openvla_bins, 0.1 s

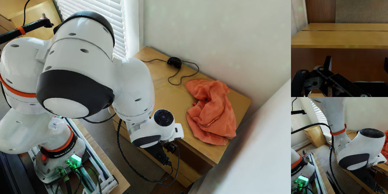R 84 250 879, 6 53 85, -77 -52 38, 85. Camera 807, 1 -59 -80

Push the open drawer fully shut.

done
